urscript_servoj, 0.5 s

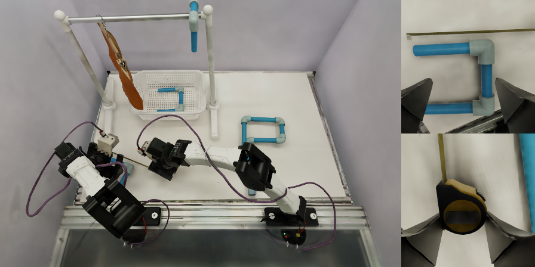R joints 70 133 109 -40 1 2, 183 184 39, 16 40 -90, 92 -38 0, 54. L joints 50 65 41 -54 36 69, 181 406 91, 55 -25 -79, -40 -92 1, 86. Camera -164 49 967, 49 0 -87, 0 -100 0
servoj([1.2163, 2.3251, 1.9015, -0.6969, 0.0257, 0.0326]) # right
rq_move(94) # right
servoj([0.8655, 1.1330, 0.7103, -0.9372, 0.6317, 1.2044]) # left
rq_move(1) # left

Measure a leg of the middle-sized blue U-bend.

servoj([1.2179, 2.3271, 1.8599, -0.6467, 0.0244, 0.0162]) # right
rq_move(167) # right
rq_move(0) # left
